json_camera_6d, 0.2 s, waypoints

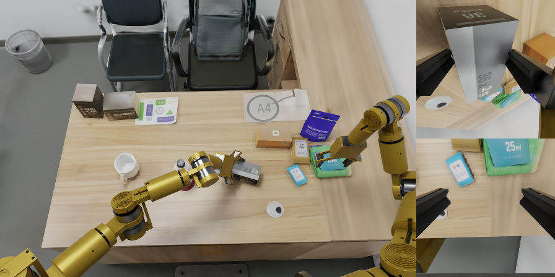R 473 105 1197, 2 43 90, 100 -1 -2, 91. L 139 134 1340, 46 18 87, 27 -96 6, 71. Camera 1324, -2 -45 -89
{"right": {"position": [0.473, 0.105, 1.197], "rotation": [-0.002, -0.903, 0.429, 1.000, -0.012, -0.021], "gripper": 0.091}, "left": {"position": [0.139, 0.134, 1.340], "rotation": [-0.844, -0.209, 0.493, 0.272, -0.961, 0.057], "gripper": 0.071}}

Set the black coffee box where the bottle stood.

{"right": {"position": [0.473, 0.105, 1.197], "rotation": [-0.001, -0.903, 0.429, 1.000, -0.011, -0.021], "gripper": 0.091}, "left": {"position": [0.139, 0.135, 1.341], "rotation": [-0.842, -0.213, 0.495, 0.276, -0.959, 0.057], "gripper": 0.054}}
